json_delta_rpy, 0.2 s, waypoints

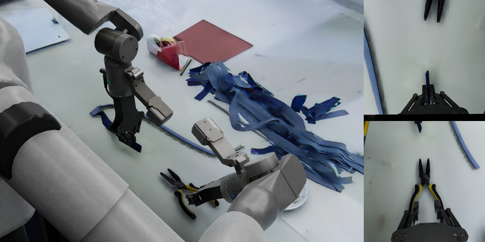R 382 -132 37, 4 70 -71, 100 -6 0, 31. L 386 106 23, 1 -9 -100, -99 -16 1, 5. Camera -169 -706 871, 51 58 -63, 75 -66 0

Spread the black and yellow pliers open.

{"right": {"position": {"x": 0.9, "y": 1.4, "z": 7.6}, "rotation": {"roll": -0.2, "pitch": -0.3, "yaw": 0.0}, "grip": 0.98}, "left": {"position": {"x": 6.0, "y": -23.3, "z": 0.9}, "rotation": {"roll": 0.3, "pitch": -0.2, "yaw": -6.0}, "grip": 0.00}}
